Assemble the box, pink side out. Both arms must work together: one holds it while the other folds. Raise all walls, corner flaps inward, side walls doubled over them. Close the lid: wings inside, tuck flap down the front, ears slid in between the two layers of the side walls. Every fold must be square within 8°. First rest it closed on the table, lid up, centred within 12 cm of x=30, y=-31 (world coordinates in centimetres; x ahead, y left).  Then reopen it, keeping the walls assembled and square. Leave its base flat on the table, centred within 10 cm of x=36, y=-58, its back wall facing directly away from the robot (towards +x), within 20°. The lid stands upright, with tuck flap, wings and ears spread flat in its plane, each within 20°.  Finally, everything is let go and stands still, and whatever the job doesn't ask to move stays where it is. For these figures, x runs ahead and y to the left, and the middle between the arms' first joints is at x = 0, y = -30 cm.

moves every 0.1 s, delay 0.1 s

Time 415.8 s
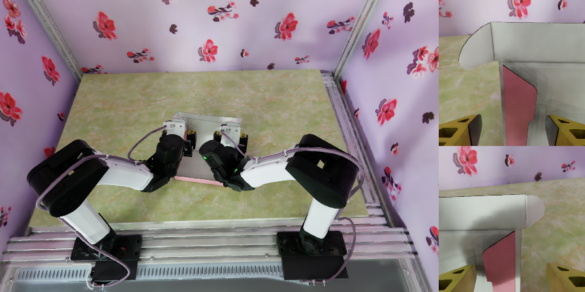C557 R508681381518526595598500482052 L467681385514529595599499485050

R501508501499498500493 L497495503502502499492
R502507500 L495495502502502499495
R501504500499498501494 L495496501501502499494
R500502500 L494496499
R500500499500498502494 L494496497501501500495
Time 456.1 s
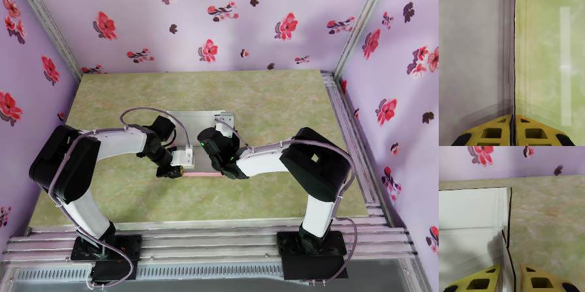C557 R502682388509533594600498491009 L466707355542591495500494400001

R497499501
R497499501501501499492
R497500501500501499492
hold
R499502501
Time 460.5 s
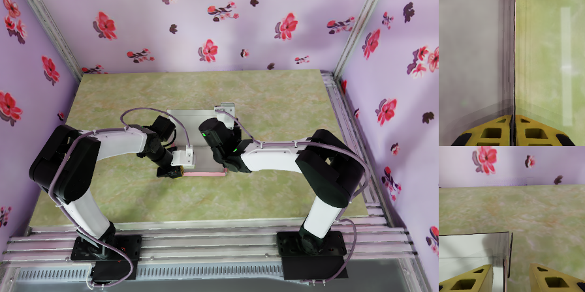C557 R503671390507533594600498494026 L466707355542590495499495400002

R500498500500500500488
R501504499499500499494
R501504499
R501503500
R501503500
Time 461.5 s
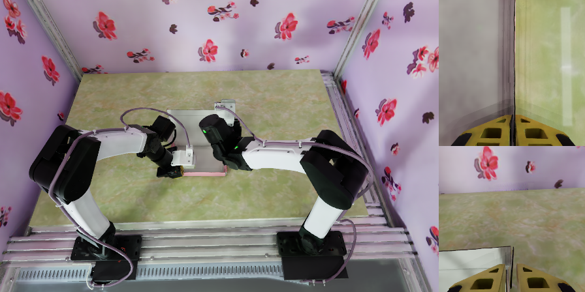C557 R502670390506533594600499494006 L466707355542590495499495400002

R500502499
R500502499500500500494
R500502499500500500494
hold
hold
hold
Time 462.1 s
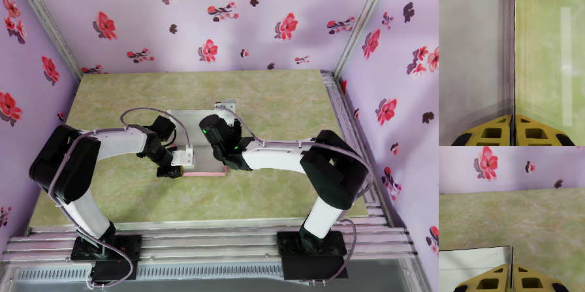C557 R503670390506533594600499494000 L466707355542591495499495400002

R500502500500500500514
R500502500500500500506
hold
hold
R499498501
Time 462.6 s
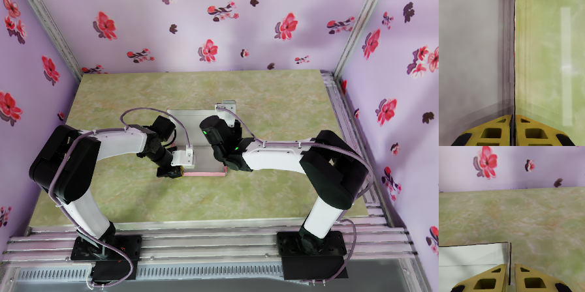C557 R503671390507533594600498494003 L466707355542591495499495400002

R499498501
R499498501
R499498501500500500506
R499498501500500500506
R499498501
R499499501
R499498501
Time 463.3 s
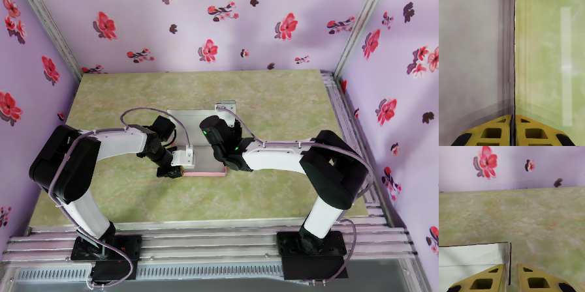C557 R503671390507533594600498494007 L466707355542591495499495400002

R499498501
R499499501500500500510
R499498501500500500510
R499499501500500500505
hold
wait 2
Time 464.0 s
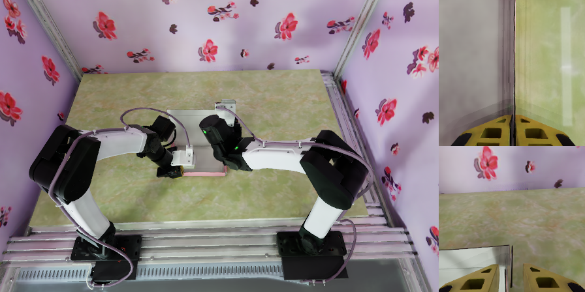C557 R503670390506533594600499494016 L466707355542591495499495400002

R500500497500500500506
R500499494500500500506
R499497486
R501494479
R502492473
R506488472
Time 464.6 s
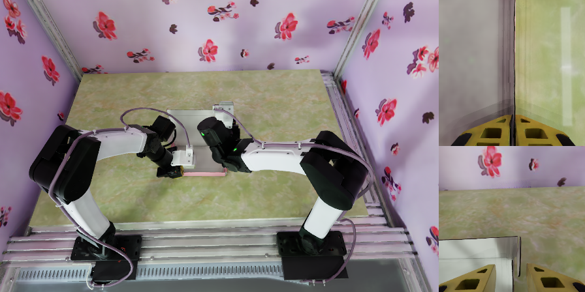C557 R500671387504534594600499496022 L466707355542591495499495400002

R512490478501504500500
R514496484500505499500
R515501490500505498500
R514502492500505497500
R513501493501504498500
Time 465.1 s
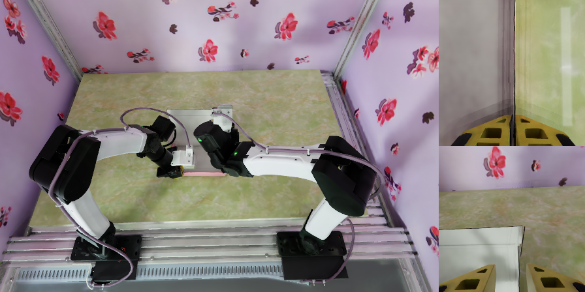C557 R500667382503534594600500496022 L466707355542591495499495400002

R512500493501504498500
R512500494501504499500
R512500494501503499500
R510500495501503499500
R507500496
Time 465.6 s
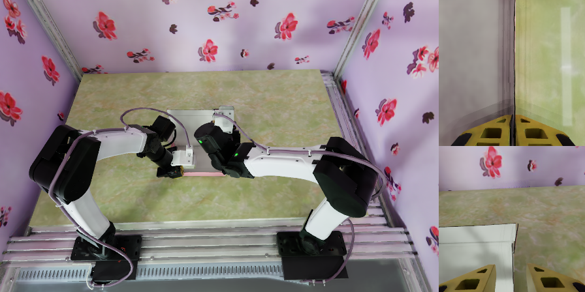C557 R502667381506533594600499494022 L466707355542591495499495400002

R503500498
R502501499
hold
hold
hold
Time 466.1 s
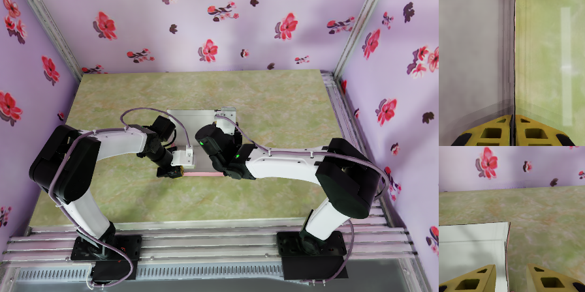C557 R503667381507532594600499493022 L466707355542591495499495400002

hold
R500501503 L500500500500500500514
R500502506
R500504512
R498506518 L508496509504500497493
R498508524 L510494512505500496493
R494511528499497500500 L509494512505500495500
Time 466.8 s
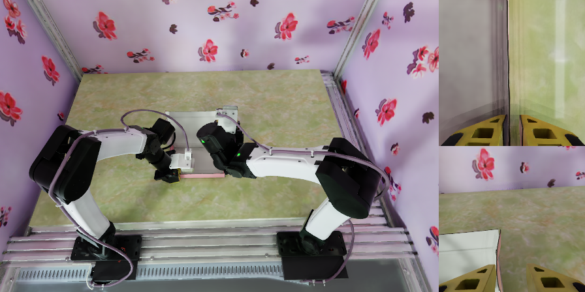C557 R505667383510532594599499490022 L463709352538592491500491400005

R489512525499495500500 L509494513505500496500
R486510522499494501500 L508495511504500496500
R484504517500494502500 L508495509504500496500
R484502514501495502500 L506495508503500497500
R484501512501495502492 L505496505502500497500
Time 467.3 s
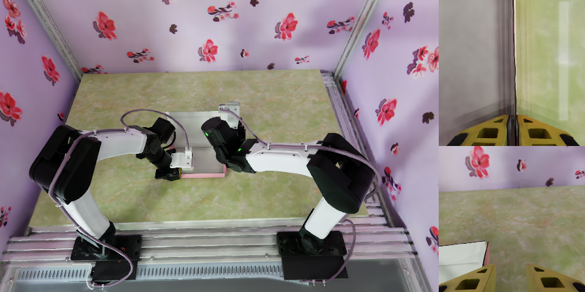C557 R506670388510533594599497490022 L464709354539592494500494400005

R485501511501495502492 L504496503
R486501510500496502495 L503497501
R487501510500496502500 L502497500
R489501508500497502500 L502498500
R492500505
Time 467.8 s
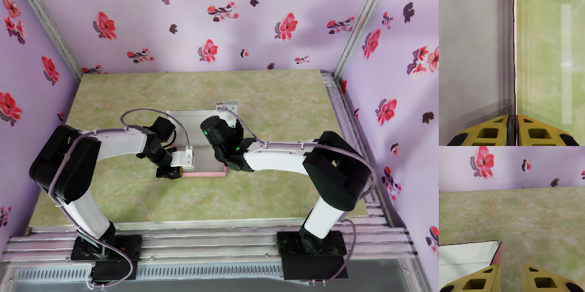C557 R504671389508533594600498493014 L465708355541591495500495400005

R495499503501499501493
R498498502501499500493
hold
hold
hold
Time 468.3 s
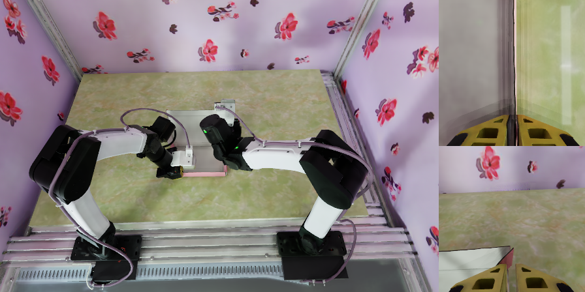C557 R502670391505533594600499495005 L465708355541591495500495400005

hold
R501501499499501500496
hold
hold
R501501499
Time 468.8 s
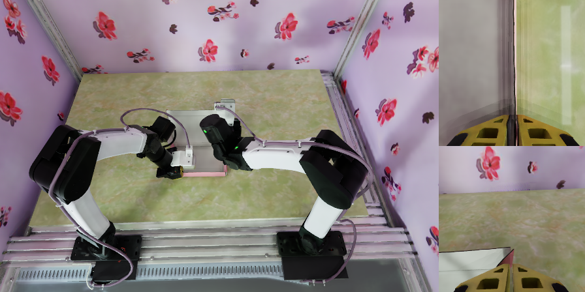C557 R502670391505532595600499495000 L465708355541591495500495400005

R502502499
R502502499499501500514
R502502499499500500505
R501502499
hold
R501501499500500500505
R501500500500500500505
